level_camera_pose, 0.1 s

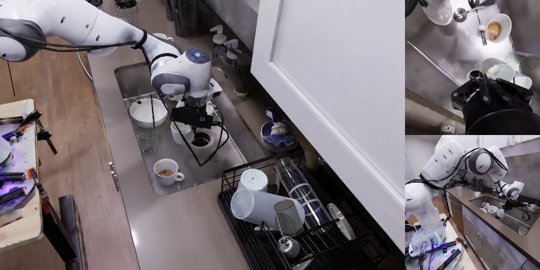R -30 826 836, -5 99 14, -97 -8 22, 5. Camera 805, 0 72 70, 100 0 0
R492707459495599514403492522005

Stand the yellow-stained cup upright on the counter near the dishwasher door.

R491687465494599516404490526000
